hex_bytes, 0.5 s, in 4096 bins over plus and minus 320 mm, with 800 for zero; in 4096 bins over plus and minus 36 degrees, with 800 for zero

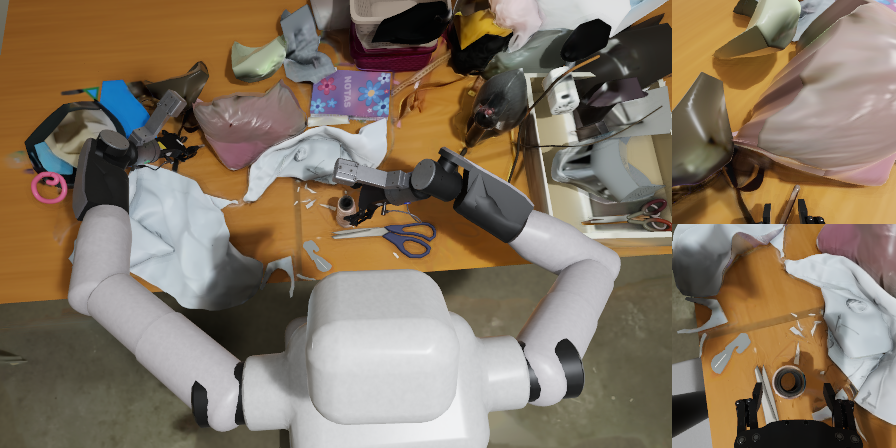R 22 1037 380, -56 82 13, 20 -2 98, 70. L -390 1121 568, 32 81 49, 73 11 -67, 31. Camera 1155, -1 95 30, 100 2 0

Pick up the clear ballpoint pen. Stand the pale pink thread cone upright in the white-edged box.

7FD7FE86980880180A0027DD80A8388008008008C1
